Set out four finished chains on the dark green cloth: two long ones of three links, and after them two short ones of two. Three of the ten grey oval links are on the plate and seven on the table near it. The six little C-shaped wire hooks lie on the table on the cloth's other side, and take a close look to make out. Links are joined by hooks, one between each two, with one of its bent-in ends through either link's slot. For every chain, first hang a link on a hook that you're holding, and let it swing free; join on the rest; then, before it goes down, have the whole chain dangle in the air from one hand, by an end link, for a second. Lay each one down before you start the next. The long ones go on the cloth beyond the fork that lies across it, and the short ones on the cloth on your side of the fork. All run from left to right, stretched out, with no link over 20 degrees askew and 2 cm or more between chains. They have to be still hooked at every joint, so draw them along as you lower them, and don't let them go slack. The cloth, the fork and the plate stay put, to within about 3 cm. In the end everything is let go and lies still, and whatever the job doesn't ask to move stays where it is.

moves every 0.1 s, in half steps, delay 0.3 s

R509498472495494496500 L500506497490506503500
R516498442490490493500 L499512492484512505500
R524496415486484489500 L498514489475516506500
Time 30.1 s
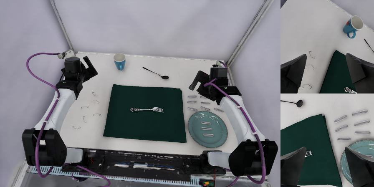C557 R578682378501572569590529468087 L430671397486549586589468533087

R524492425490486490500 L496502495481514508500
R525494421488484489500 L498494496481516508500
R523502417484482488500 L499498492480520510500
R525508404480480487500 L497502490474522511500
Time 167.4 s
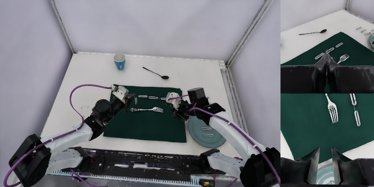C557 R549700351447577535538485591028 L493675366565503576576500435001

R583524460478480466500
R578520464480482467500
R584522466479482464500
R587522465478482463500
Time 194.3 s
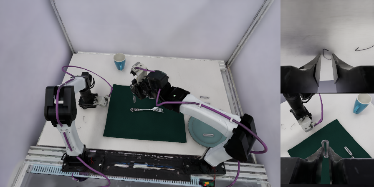C557 R491664367430540559565500576012 L419729376500600496491496400024

L503474512
L503474512
L503474512
L502476511
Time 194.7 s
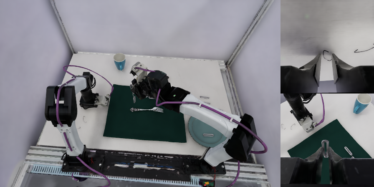C557 R491664367430540559565500576012 L420728376500600496493496400024

L502480507
L503486502
L503488502
L502494501
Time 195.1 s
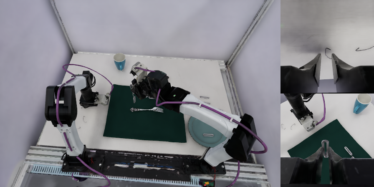C557 R491664367430540559565500576012 L420727377500600497494497400024

hold
hold
hold
hold
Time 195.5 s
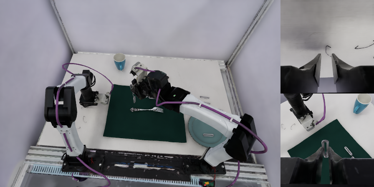C557 R491664367430540559565500576012 L420725377500600498494498400024

L496508502500506500500
L493514502500512500500
L493514502500512500500
L492516501500510500500
L492520501500506500500
L491520498
L492520497
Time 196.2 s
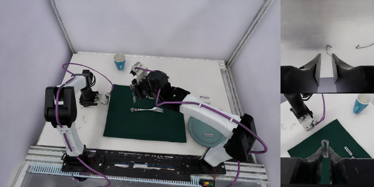C557 R491664367430540559565500576012 L420725378500600499490499400024

L492520494
L493520492
L492524491
L493526490
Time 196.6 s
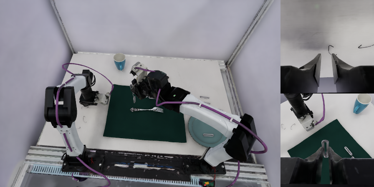C557 R491664367430540559565500576012 L420725379500600500489500401024

L495524494
L498524496
L498522496
L499524494
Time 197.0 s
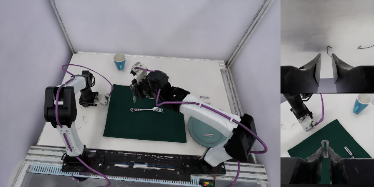C557 R491664367430540559565500576012 L420727378500600499489499401024

L498522493
L498520493
L499520492494502501500
L499520492494500501500
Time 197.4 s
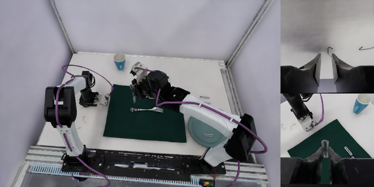C557 R491664367430540559565500576012 L420727378500600501489501401024

L499518492494500501500
L499514494
L500506497
hold
hold
